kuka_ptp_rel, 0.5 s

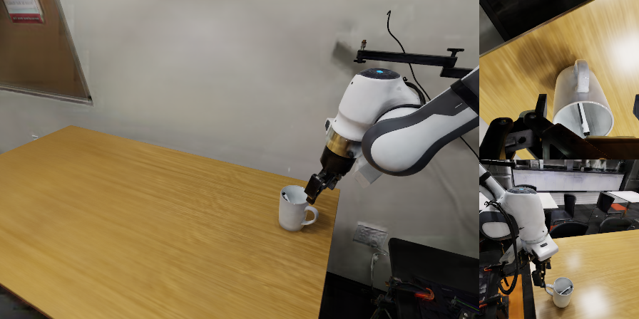R joints -19 -8 -5 -152 -6 156 10, 428 -186 163, 16 -9 -98, 50 87 0, 88. Camera 445 384 618, 30 -79 -54, -94 -35 -1

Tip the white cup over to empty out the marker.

PTP_REL {A1 -0.04, A2 7.91, A3 -0.14, A4 0.34, A5 0.04, A6 8.05, A7 -1.50}
GRIP(44.3)
